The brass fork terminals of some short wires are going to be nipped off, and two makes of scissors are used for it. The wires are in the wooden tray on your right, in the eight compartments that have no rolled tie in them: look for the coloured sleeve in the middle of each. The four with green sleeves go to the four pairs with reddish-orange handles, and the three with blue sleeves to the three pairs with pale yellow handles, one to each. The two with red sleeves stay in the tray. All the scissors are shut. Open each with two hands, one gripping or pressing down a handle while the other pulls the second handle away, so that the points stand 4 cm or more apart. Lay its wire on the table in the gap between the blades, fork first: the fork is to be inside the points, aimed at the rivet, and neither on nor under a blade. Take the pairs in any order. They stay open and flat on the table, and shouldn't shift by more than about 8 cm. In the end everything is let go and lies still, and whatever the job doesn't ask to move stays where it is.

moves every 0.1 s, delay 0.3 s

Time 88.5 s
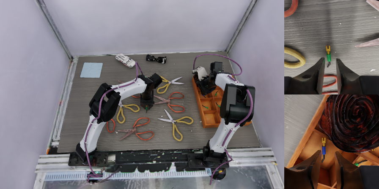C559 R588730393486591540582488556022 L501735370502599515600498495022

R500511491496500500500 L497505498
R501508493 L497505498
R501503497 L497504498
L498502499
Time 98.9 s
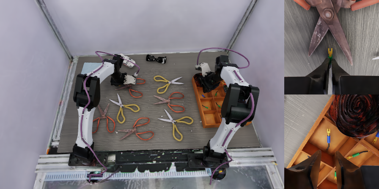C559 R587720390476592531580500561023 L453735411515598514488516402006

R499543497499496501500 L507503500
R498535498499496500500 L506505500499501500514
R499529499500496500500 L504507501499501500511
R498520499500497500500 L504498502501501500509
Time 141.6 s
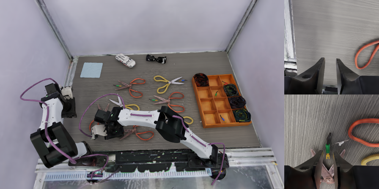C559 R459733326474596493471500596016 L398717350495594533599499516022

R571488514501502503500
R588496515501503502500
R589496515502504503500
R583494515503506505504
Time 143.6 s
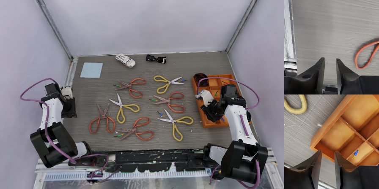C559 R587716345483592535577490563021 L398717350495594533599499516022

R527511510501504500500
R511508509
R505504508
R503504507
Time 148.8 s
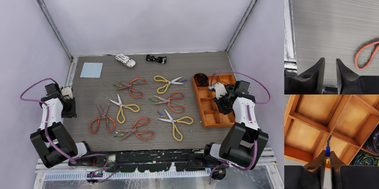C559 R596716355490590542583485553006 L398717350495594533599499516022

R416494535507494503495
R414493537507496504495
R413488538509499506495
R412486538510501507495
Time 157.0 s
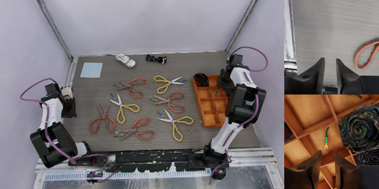C559 R611718392517591538593499462021 L398717350495594533599499516022

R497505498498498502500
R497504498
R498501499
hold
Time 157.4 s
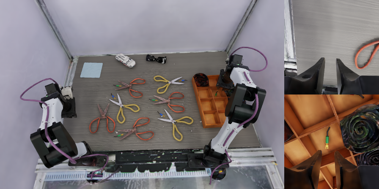C559 R611719392515591538593499464021 L398717350495594533599499516022

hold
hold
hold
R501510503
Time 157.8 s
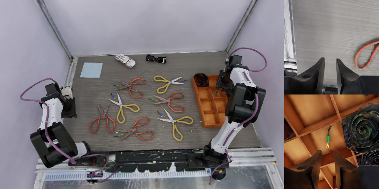C559 R610720391514592536593500465021 L398717350495594533599499516022

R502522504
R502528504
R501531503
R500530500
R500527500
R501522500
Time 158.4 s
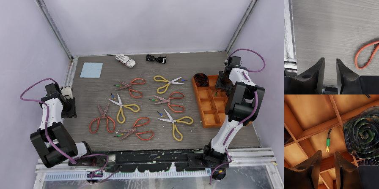C559 R610724392513593536593500465021 L398717350495594533599499516022

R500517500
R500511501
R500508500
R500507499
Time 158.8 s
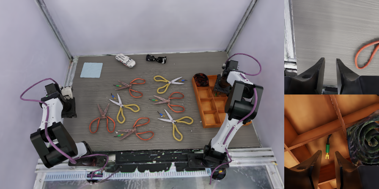C559 R610731391513593535593500465021 L398717350495594533599499516022

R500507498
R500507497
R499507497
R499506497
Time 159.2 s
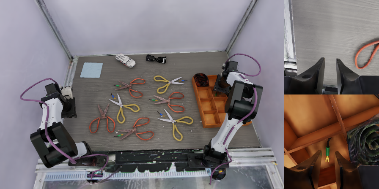C559 R610731392514592537593500465021 L398717350495594533599499516022

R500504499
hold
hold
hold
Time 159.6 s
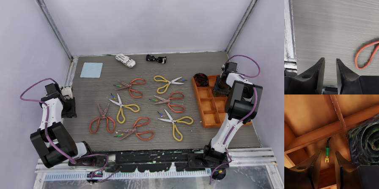C559 R610733391514592536593500465021 L398717350495594533599499516022

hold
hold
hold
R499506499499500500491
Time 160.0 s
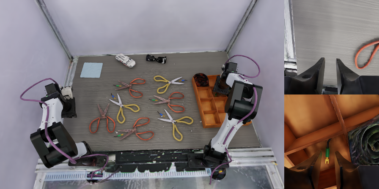C559 R610733392514592537593500465021 L398717350495594533599499516022

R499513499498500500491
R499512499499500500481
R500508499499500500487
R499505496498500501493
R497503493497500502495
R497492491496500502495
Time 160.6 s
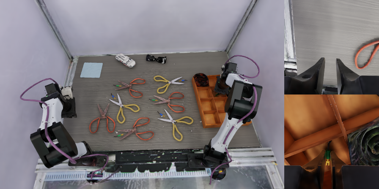C559 R610734392515592537593500464006 L398717350495594533599499516022

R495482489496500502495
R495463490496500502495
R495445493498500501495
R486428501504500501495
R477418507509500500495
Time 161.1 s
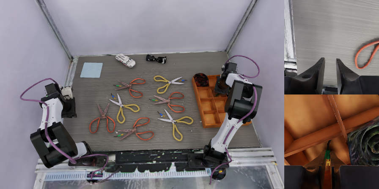C559 R610734391514593535593499464006 L398717350495594533599499516022

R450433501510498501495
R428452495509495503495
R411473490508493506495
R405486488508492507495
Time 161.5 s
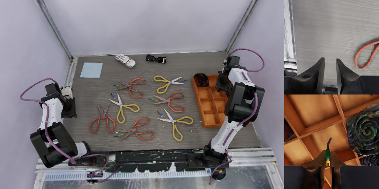C559 R607719392514592537594500466006 L398717350495594533599499516022

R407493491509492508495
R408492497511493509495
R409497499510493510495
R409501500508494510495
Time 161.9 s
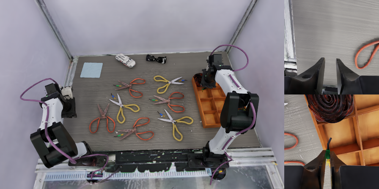C559 R579713389504590543598506479006 L398717350495594533599499516022

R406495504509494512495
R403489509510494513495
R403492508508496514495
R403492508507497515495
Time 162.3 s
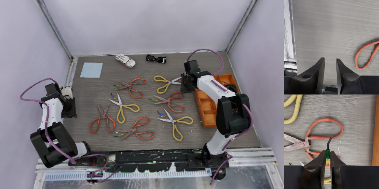C559 R549715386490588547599515494006 L398717350495594533599499516022

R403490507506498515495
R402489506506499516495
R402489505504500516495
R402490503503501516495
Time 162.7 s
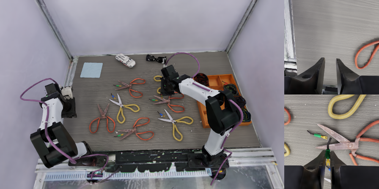C559 R519718383475585547597525506006 L398717350495594533599499516022

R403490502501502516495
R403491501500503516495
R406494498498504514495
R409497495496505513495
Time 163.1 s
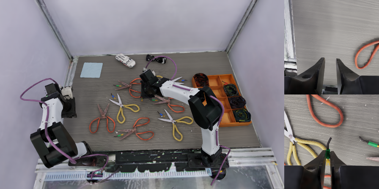C559 R489720381463581545593535513006 L398717350495594533599499516022

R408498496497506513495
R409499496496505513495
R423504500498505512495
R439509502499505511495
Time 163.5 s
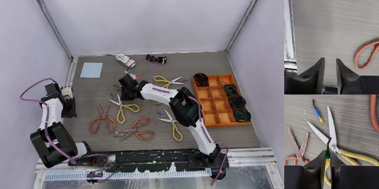C559 R459723379452577543587547513006 L398717350495594533599499516022

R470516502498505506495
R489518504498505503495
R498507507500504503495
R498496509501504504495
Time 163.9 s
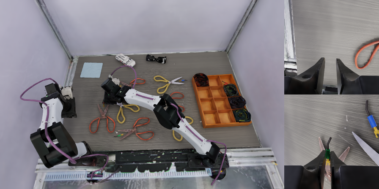C559 R434729377444572541582557512006 L398717350495594533599499516022

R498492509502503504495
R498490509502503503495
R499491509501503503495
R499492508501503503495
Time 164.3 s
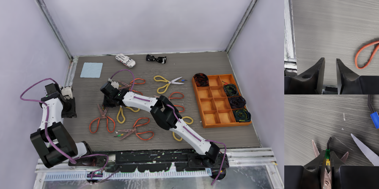C559 R433734376445573540582556510006 L398717350495594533599499516022

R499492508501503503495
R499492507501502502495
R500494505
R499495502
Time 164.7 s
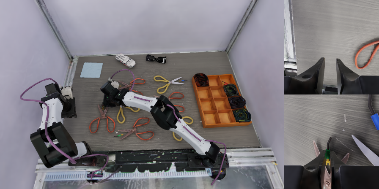C559 R433734376444572541581558510006 L398717350495594533599499516022

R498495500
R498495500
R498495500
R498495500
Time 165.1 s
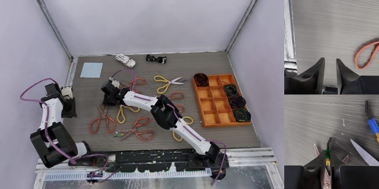C559 R433733378444572542581558508006 L398717350495594533599499516022

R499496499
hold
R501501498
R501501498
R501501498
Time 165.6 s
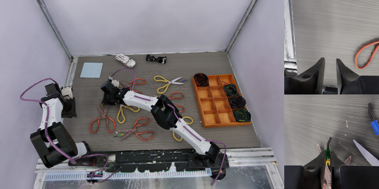C559 R433732378443571542580559509006 L398717350495594533599499516022

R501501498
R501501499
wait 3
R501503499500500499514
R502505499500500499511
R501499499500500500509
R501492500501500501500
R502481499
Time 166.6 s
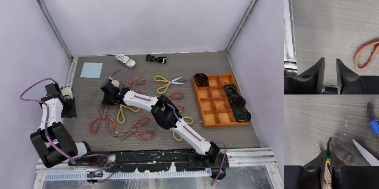C559 R433732378444571542581559508011 L398717350495594533599499516022

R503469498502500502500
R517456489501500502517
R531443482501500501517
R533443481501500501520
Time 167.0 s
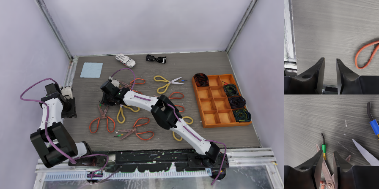C559 R433732378444571542581558508016 L398717350495594533599499516022

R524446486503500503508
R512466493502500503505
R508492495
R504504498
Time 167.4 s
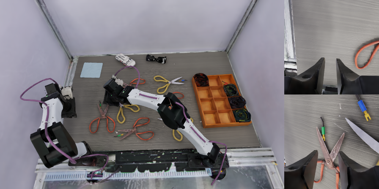C559 R441720373445572541581557508036 L398717350495594533599499516022

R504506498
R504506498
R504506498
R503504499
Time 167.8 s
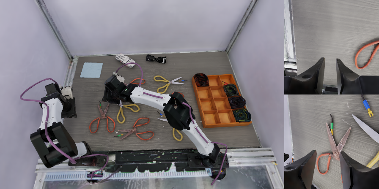C559 R442713372443570543580559509039 L398717350495594533599499516022

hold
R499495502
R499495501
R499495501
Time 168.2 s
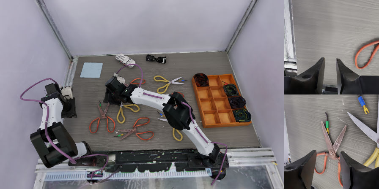C559 R444716371445572542581558508039 L398717350495594533599499516022

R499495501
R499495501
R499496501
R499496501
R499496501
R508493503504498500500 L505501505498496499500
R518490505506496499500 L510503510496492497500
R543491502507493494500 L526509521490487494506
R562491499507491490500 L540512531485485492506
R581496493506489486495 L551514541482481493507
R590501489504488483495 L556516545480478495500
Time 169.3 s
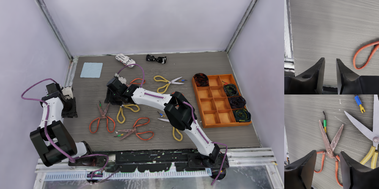C559 R447716371445572542582556510039 L400718351496595531598498519023

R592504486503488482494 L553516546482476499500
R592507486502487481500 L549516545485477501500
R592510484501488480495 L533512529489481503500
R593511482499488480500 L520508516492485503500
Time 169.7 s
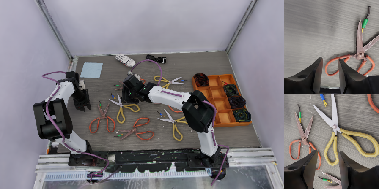C559 R472712370451576543587546517035 L416724366502599513596494529030

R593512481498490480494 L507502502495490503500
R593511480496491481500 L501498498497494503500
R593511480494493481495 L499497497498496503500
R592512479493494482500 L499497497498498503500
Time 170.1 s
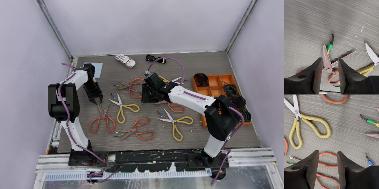C559 R501710369460580545592532524030 L427729377501600505590497543030

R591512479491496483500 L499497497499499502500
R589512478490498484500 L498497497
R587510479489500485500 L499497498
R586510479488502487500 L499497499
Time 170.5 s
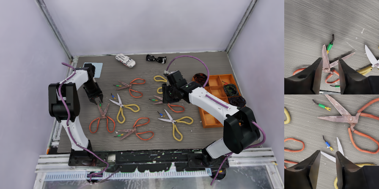C559 R530708367472584546595519524025 L427729377500600504589498547030

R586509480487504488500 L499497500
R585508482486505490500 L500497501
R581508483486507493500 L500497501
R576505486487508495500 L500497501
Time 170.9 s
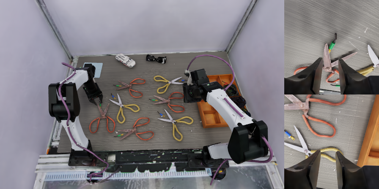C559 R559706366487587547599507514025 L427729376499600502588500547030

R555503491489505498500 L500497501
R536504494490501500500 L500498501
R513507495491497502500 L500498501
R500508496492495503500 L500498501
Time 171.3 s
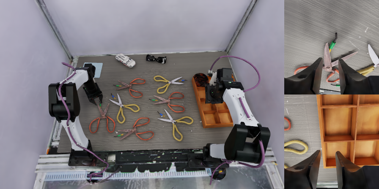C559 R587706363502591542600499498025 L427729376499600502588500547030

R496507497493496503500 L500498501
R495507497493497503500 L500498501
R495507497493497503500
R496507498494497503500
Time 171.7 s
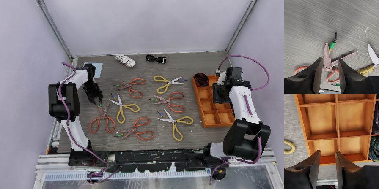C559 R594706362504592539600497496025 L427729376499600502588500547030

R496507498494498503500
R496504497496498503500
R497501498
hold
